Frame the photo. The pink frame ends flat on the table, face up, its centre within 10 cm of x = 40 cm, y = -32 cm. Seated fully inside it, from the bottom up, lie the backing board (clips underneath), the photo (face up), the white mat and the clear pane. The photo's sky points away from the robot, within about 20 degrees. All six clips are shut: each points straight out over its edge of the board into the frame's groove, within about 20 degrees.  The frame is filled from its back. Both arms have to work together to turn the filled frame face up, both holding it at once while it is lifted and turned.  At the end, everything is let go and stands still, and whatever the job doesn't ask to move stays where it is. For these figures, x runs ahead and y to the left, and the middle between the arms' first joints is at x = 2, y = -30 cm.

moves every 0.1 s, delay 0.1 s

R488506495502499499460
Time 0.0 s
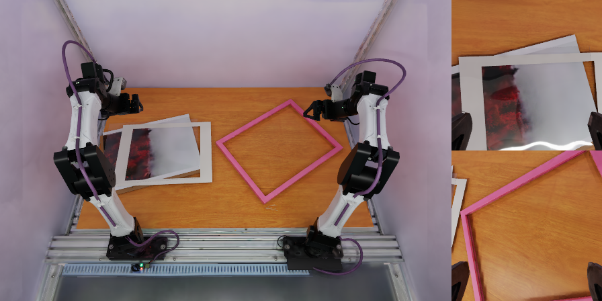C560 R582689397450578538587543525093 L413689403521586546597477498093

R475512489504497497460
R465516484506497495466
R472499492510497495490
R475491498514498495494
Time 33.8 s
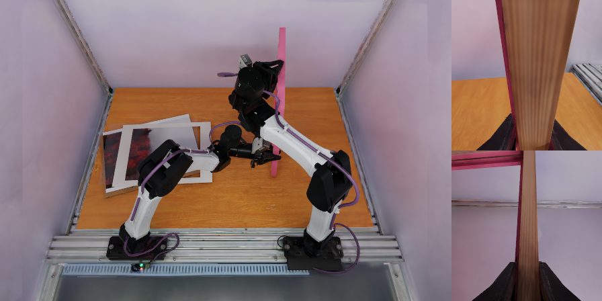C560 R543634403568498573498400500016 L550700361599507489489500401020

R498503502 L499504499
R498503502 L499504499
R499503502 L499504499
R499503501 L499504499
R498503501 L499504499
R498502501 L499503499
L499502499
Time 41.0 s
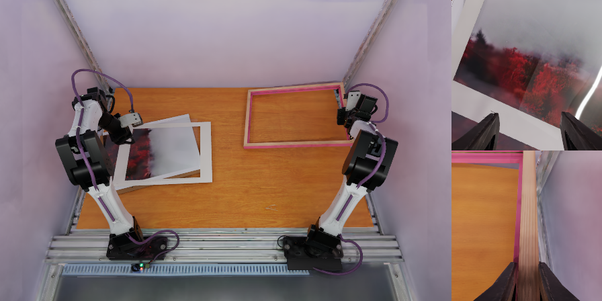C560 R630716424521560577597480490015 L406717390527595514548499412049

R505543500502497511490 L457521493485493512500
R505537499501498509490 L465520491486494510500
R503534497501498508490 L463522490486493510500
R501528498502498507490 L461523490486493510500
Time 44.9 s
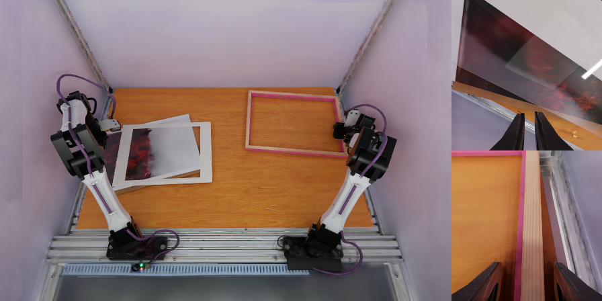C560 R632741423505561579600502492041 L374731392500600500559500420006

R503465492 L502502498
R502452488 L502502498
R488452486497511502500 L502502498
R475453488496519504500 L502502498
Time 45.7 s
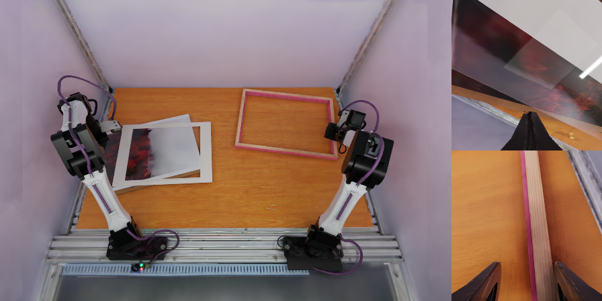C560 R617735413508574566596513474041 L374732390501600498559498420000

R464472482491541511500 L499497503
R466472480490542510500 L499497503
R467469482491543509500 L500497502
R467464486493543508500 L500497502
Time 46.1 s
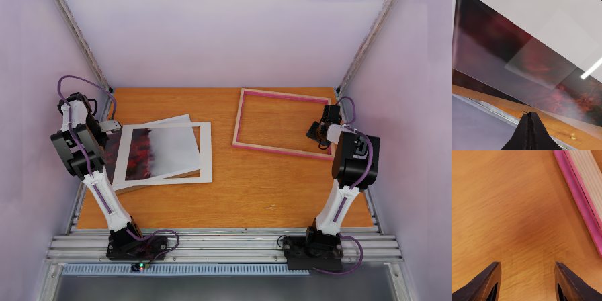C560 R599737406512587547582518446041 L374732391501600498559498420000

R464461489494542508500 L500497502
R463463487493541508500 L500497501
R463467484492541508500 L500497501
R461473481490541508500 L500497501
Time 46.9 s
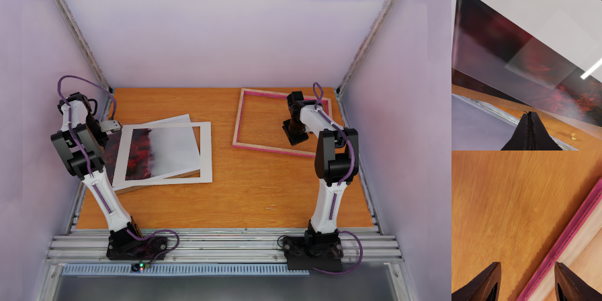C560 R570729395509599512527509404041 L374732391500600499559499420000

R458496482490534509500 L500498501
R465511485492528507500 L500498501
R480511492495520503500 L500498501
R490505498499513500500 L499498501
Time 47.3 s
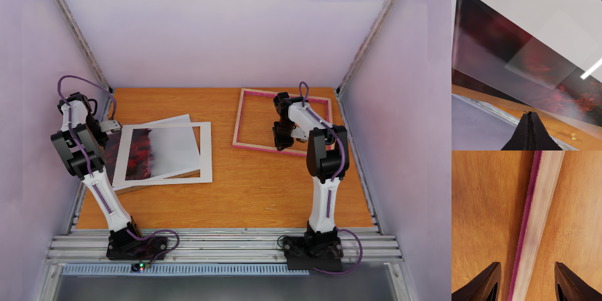C560 R557732389499600498500498400041 L374732391500600499559499420000

R497496503502508498500 L499498501
R499492504504505497500 L499498501
R500491505504503497500 L500498501
R501491505504502497500 L500498501
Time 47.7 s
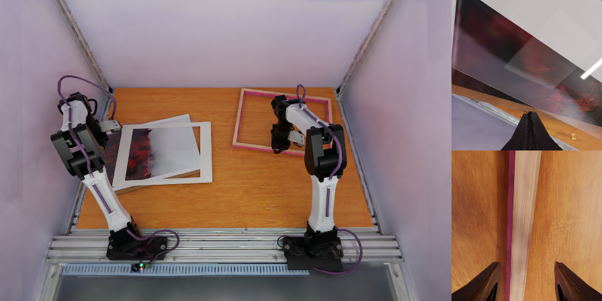C560 R555734388497600495492495400041 L374732391500600499559499420000

R502491506504502497500 L500498501
R502491506504501497500
R502491506504500497500
R501491505504499498500
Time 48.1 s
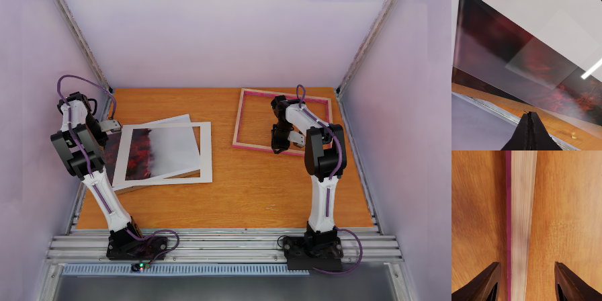C560 R555734388498600495490495401041 L374732391500600499559499420000

R501492505503499499500
R501492505503500499500
R500493504
R500494503
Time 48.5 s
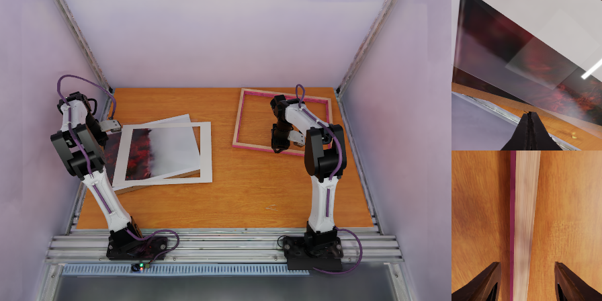C560 R556733389500600497490497401041 L374731391500600499559499420000

R499496502
R499498501
hold
hold
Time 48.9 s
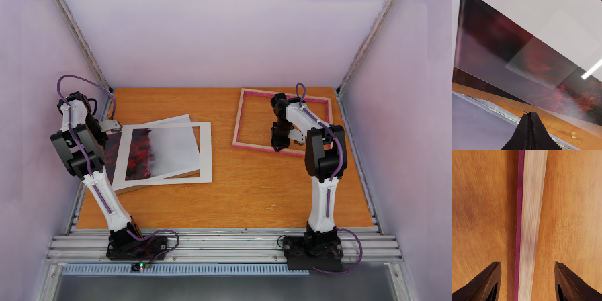C560 R556732390500600499490499401041 L374731391500600499559499420000

R500502498
R500502498
R500502498
R500502498
R500502498
R500502498
R500502498
R492502500
R484503501499502500500
R477503502499503500500
R474505503499504500500
R475510502497505500500
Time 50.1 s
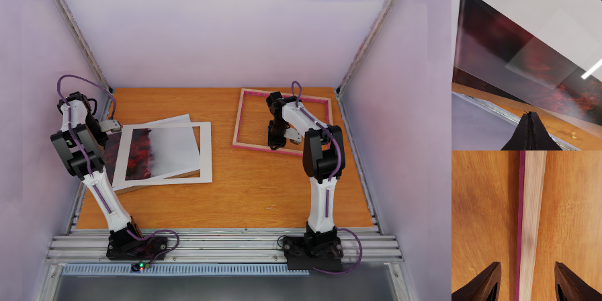C560 R551729391499600502489502401041 L374731391500600499559499420000

R478515501496505500500
R486516500496505499500
R491520499496504499500
R494521499496503499500
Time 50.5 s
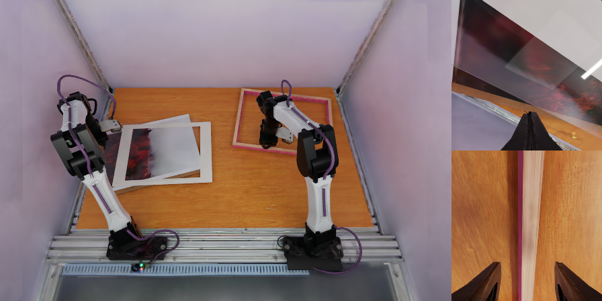C560 R544730392499600502486502401041 L374731391500600499559499420000

R496523500497502499500
R496523501497501500500
R497523502
R499523501
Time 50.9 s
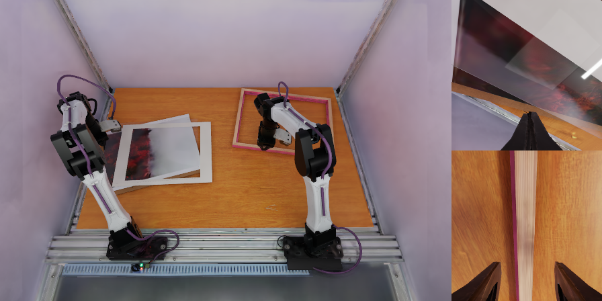C560 R542732391500600500485500401041 L374731391500600499559499420000

R499525500
R500527499
R501527497497501499500
R501526495496501499500
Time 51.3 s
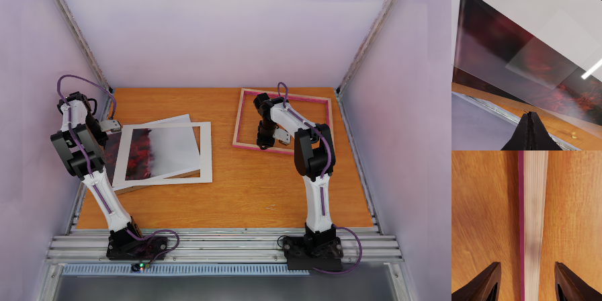C560 R542734393499600502484502401041 L374731391500600499559499420000

R501523495496501499500
R501521495496500499500
R502520495496500499500
R502520494496500499500
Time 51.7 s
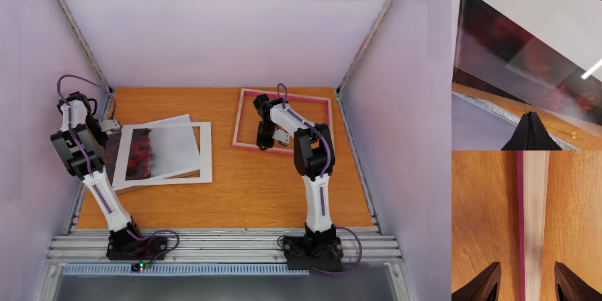C560 R542735393499600502484502401041 L374731391500600499559499420000

R502518494496500499500
R501512496
R500503500
hold
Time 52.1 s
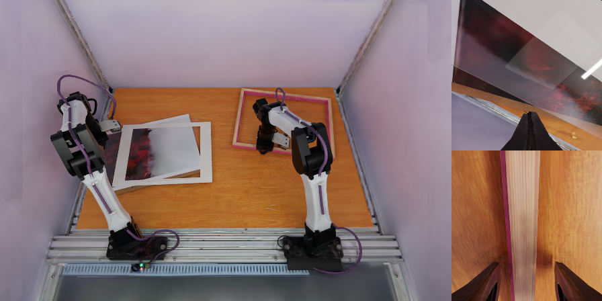C560 R542740391500600498484499401041 L374731391500600499559499420000

R499498501
R500498500
R500498500
R500498500
R500498500
R500498500
R499498500
R499498500
R499498500
R500498500500500500460
R500498500500500500460
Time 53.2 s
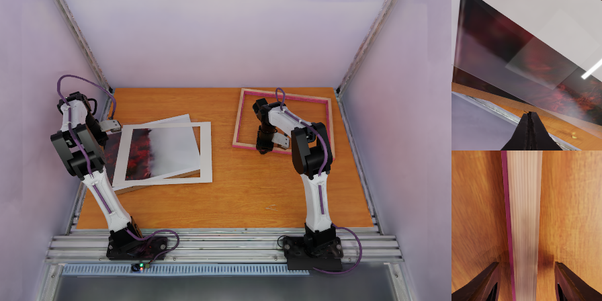C560 R542740391500600499484499401033 L374731391500600499559499420000

R500498500500500500475
R500498499499500500486
R500498499499500500486
R500498499499500500486
R499498499
R499498499
R502498493500498500490
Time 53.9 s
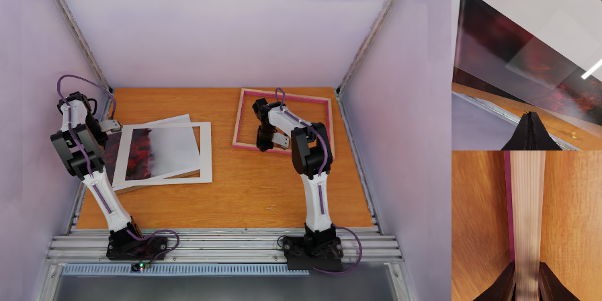C560 R542740392500600499484499401015 L374731391500600499559499420000

R505498487500496500490
R511498474500491500490
R517496462499486500490
R516496464500485501490
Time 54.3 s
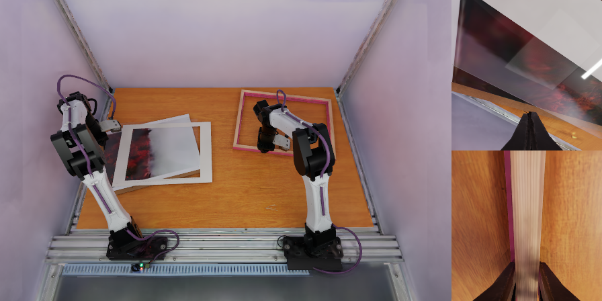C560 R544740388501600499487499401015 L374731391500600499559499420000

R518495465500482501490
R522497467501479501490
R522498471502480501490
R527498471502476501490
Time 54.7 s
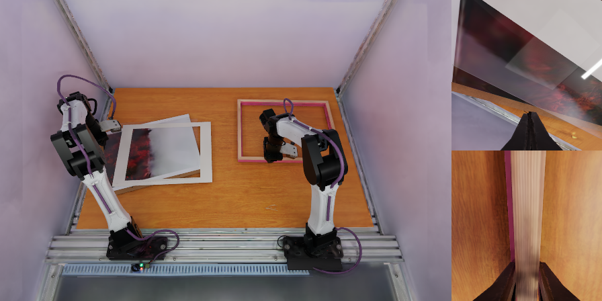C560 R549739375501600497500497400015 L374731391500600499559499420000

R529498474502473501490
R522500483502477502490
R524500490503475502490
R526501494503472502490
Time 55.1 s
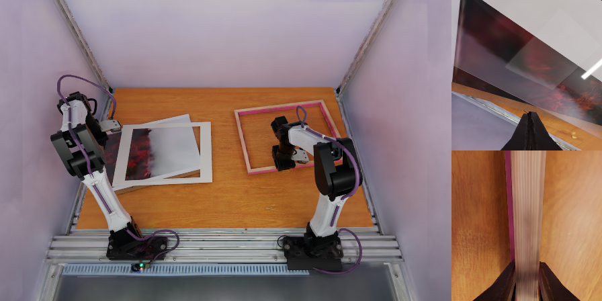C560 R558738367502600496517496401015 L374731391500600499559499420000

R532501496503468502490
R536500499503466502490
R536501504502465502490
R535501506503464502490
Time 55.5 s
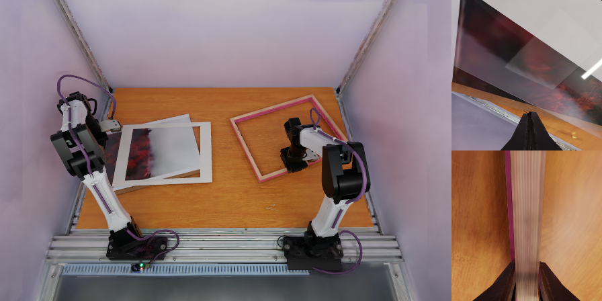C560 R568737365501600496538496407015 L374731391500600499559499420000

R534501508503463502490
R534501511503463502490
R533501515502462501490
R533501520503463501490
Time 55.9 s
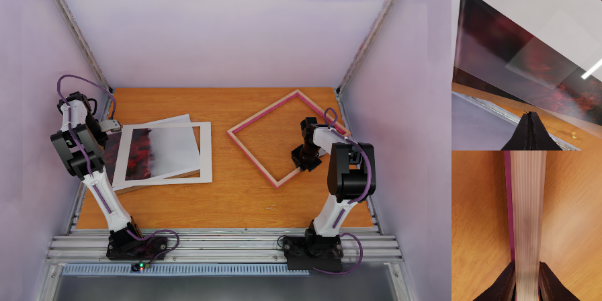C560 R579737366501600496561497421015 L374731391500600499559499420000

R532502526503463501490
R532502528503464501490
R532502533503464501490
R531502536503464501490
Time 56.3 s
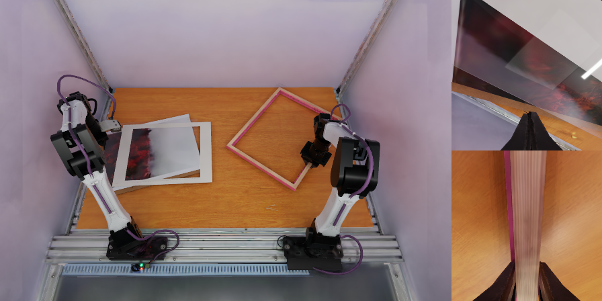C560 R589737371500600496581498442015 L374731391500600499559499420000

R528503542503466501490
R526503545503468501490
R520503538503474500490
R517503539503476500490
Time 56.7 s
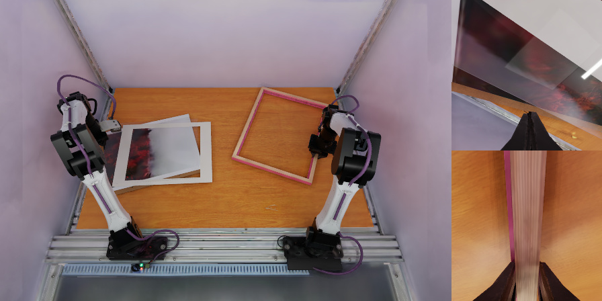C560 R597738382500600496594499467015 L374731391500600499559499420000

R516502538503478500490
R516502541503479500490
R513504530502484500490
R511503525502487501490
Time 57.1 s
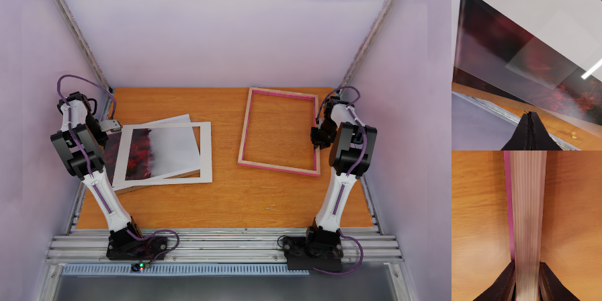C560 R600739393500600496599499485015 L374731391500600499559499420000

R510502521502489501490
R510502522502489501490
R509503521502491500490
R508503518502492500490
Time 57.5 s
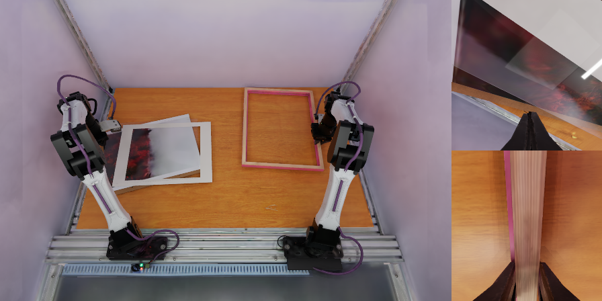C560 R602739399500600496600500494015 L374731391500600499559499420000

R507503515502493500490
R506503511502494500490
R506503511502495500490
R506503512502495501490
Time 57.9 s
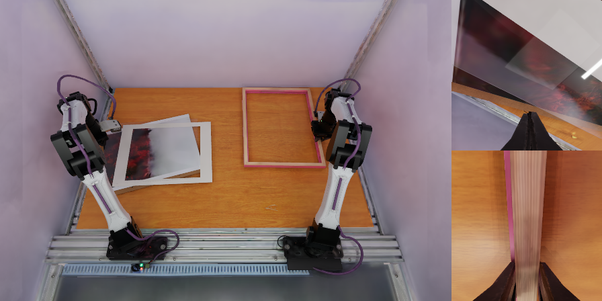C560 R603739402500600496600500498015 L374731391500600499559499420000

R507504514502494500490
R506504513503495500490
R506504510503496500490
R505503507502497500490
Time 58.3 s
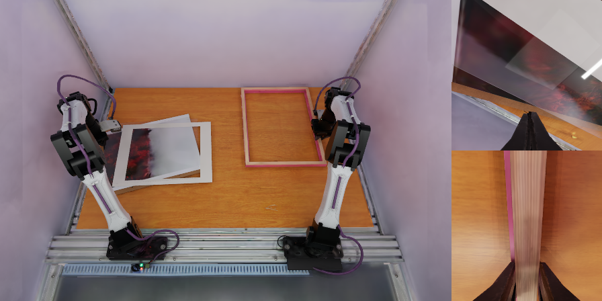C560 R603739404500600496600500501015 L374731391500600499559499420000

R505503507502497500490
R505503507502497500490
R505504506503497500490
R504503505502498500490
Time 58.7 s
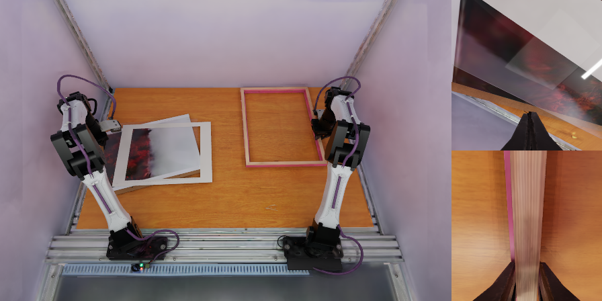C560 R603739404500600496600500502015 L374731391500600499559499420000

R504503505
R502503503
R501502503
R500500502
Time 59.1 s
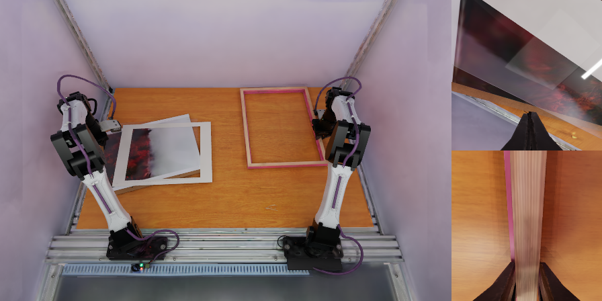C560 R605740405500600497600500504015 L374731391500600499559499420000

hold
hold
R499499500500501500516
R499500500500501500516
R499500500500500500514
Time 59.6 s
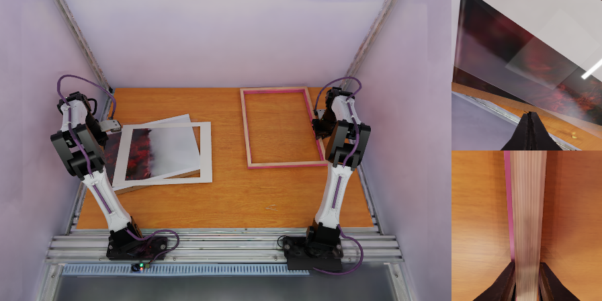C560 R605740405500600497600500504022 L374731391500600499559499420000

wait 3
R500491500
R500482500
R500469500
R499461498
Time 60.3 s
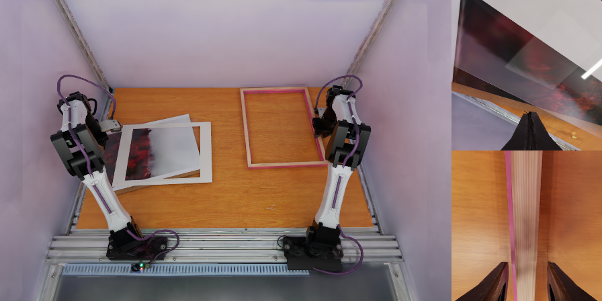C560 R605737406500600499600500504029 L374731391500600499559499420000

R474464497502501505500
R450469496505502509500
R427477494506503513500
R413473500510503514500
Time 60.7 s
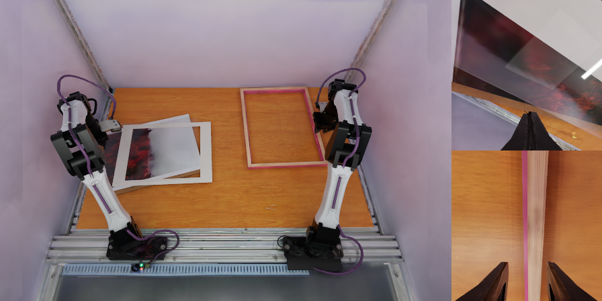C560 R600730406496600500600504503029 L374731391500600499559499420000

R410470508514504516500
R414473510514505517500
R418478507512506518500
R419482506510506519500
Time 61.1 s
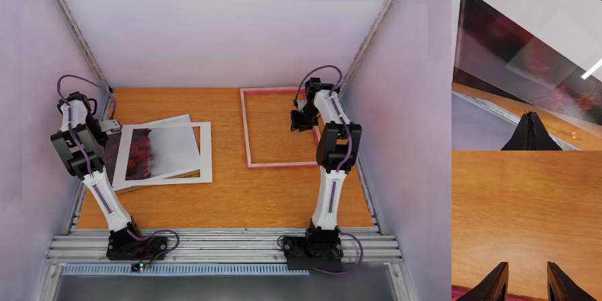C560 R572725406483598508598517505029 L374731391500600499559499420000

R418483503508505520500
R416481502508504521500
R414481500506503522500
R414480498505502523500
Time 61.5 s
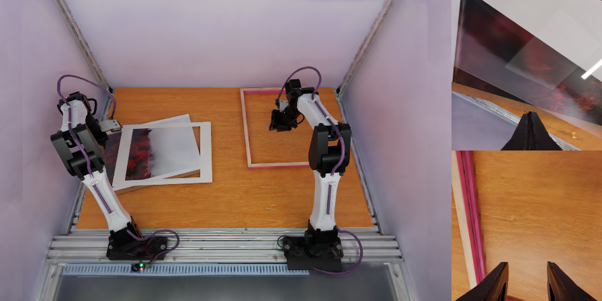C560 R549724406468594512595532503029 L374731391500600499559499420000

R415480497503501523500
R415481494502501523500
R415483492500500523500 L500506500
R415487489498498523500 L500511500
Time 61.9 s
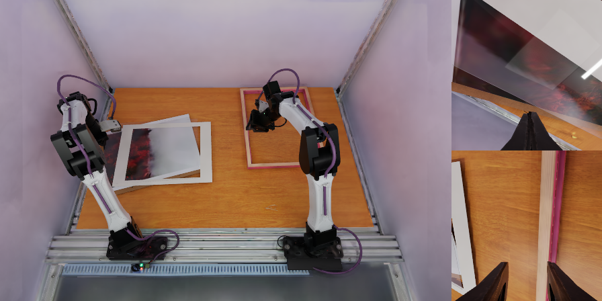C560 R524722404451586513587549504029 L374731391500600499559499420000

R415491487495497523500 L500517500
R416498486493496523500 L500523498
R416506485491495522500 L501524497
R415506486490494522500 L501523498
